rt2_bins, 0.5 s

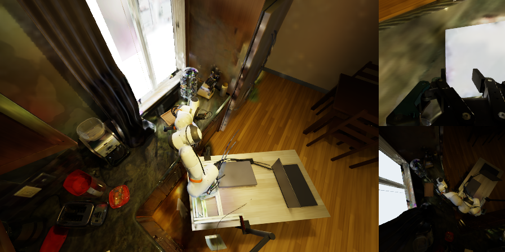R 639 -7 43, -1 -1 -100, -50 87 0, 49. Camera -197 116 1267, 54 -5 -84, -9 -100 0

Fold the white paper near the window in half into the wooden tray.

0 129 128 128 128 128 128 112
